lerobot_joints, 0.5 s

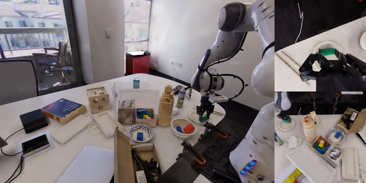R joints -39 50 -8 -117 8 152 -34, 314 -364 26, -22 15 -96, 34 94 7, 61. Camera 36 535 641, 66 -59 -46, -66 -75 4
{"j1.pos": -38.7, "j2.pos": 50.3, "j3.pos": -8.4, "j4.pos": -116.6, "j5.pos": 7.9, "j6.pos": 152.1, "j7.pos": -33.8, "grip.pos": 69}

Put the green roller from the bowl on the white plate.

{"j1.pos": -38.5, "j2.pos": 49.8, "j3.pos": -8.4, "j4.pos": -117.3, "j5.pos": 7.9, "j6.pos": 152.1, "j7.pos": -33.7, "grip.pos": 23}
